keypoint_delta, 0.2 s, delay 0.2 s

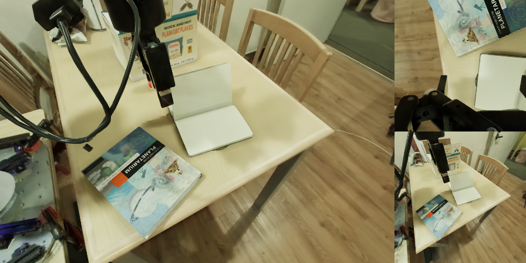R -67 245 285, 11 99 -12, -39 15 91, 89. Camera 508, 0 78 62, 100 0 0

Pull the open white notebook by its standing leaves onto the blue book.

R527527579499492489499502487
